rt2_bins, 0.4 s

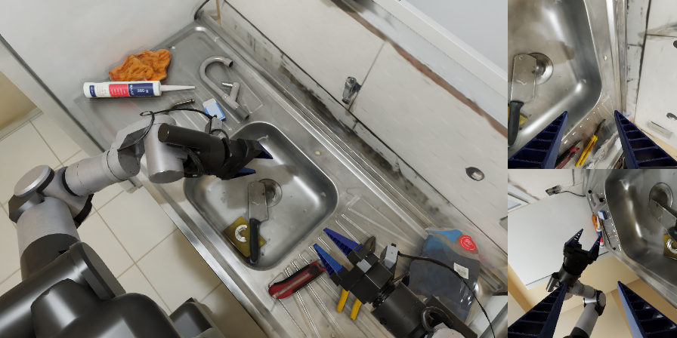R 392 23 174, 5 99 -16, -36 -13 -93, 67. L 422 257 135, 64 -29 -71, 69 -20 70, 64. Camera 197 30 925, 24 27 -93, 75 -67 0

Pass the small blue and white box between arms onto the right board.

0 128 128 128 128 128 128 87 134 172 121 171 158 147 97
